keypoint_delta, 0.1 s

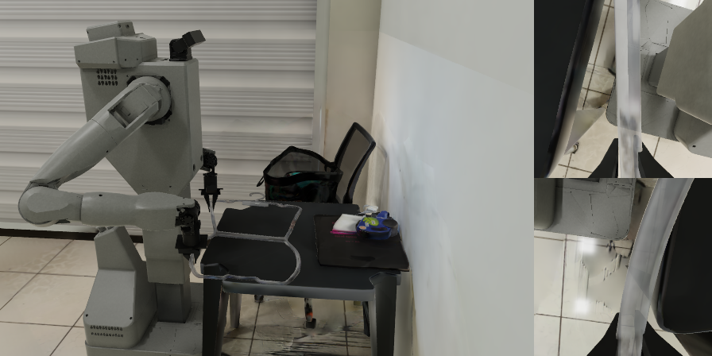R -253 821 1420, -2 97 25, 100 2 3, 11. L -239 819 1848, 3 93 -36, -99 -3 -17, 12. Camera 830, 0 34 94, 100 0 0

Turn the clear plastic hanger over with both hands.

R499503501503500501489501501 L502502500512501501488500497
